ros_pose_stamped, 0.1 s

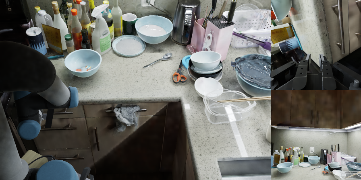R 309 390 50, 68 59 -44, -54 -2 -84, 21. Camera -271 -400 1013, 63 32 -71, 45 -89 0
pose: {position: {x: 0.3088, y: 0.3903, z: 0.0501}, orientation: {x: -0.701, y: 0.480, z: -0.132, w: 0.511}}
gripper: {position: 0.0210}

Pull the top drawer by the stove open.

pose: {position: {x: 0.2856, y: 0.3547, z: 0.0035}, orientation: {x: -0.739, y: 0.466, z: -0.222, w: 0.433}}
gripper: {position: 0.0213}
